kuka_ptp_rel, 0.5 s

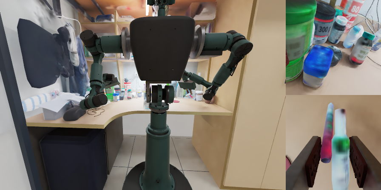R joints 128 -92 39 95 -4 -126 -85, 413 -332 108, 31 -42 -85, -81 -59 0, 24. L joints -56 -98 112 -149 24 49 -23, 405 407 173, 93 -2 -36, 11 -94 33, 86. Camera -646 57 304, 98 6 -20, 6 -100 0

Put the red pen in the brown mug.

R: PTP_REL {A1 -2.16, A2 -0.16, A3 1.76, A4 -1.94, A5 1.81, A6 3.39, A7 0.68}
R: GRIP(0.0)
